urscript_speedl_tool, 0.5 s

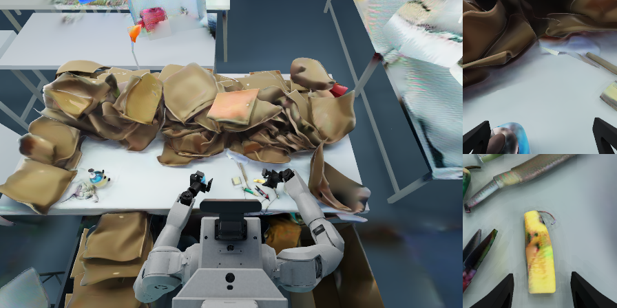R 210 1480 657, -62 77 18, 27 0 96, 49. L -161 1364 633, 40 43 81, 90 1 -45, 87. Camera 1497, 0 86 50, 100 0 0

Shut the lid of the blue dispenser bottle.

speedl(in_tool([-0.001, 0.002, -0.001, 0.01, 0.00, 0.00]), a=5) # right
rq_move(113) # right
speedl(in_tool([0.014, 0.000, -0.037, 0.00, 0.00, 0.00]), a=5) # left
rq_move(7) # left
